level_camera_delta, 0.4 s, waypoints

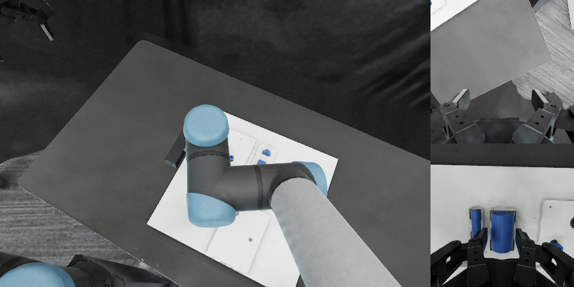R -14 720 241, 0 100 0, 44 0 90, 41. L -344 403 388, 0 100 -1, -83 -1 -56, 85. Camera 766, 0 90 43, 100 0 0

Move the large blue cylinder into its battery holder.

R570355481500500500500 L500500500500500500499
